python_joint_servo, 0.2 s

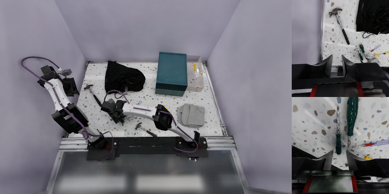R joints 73 143 132 -61 13 29, 172 191 46, 29 21 -93, 66 -75 4, 49. L joints 36 93 93 -70 16 21, 287 475 203, 42 -2 -91, 19 -98 11, 30. Camera -173 12 964, 49 0 -87, -1 -100 0
right.servo_j([1.270, 2.498, 2.295, -1.069, 0.224, 0.515])
right.gripper.move(0.049)
left.servo_j([0.634, 1.627, 1.619, -1.213, 0.272, 0.373])
left.gripper.move(0.030)

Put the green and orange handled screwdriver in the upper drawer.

right.servo_j([1.274, 2.431, 2.150, -0.931, 0.220, 0.517])
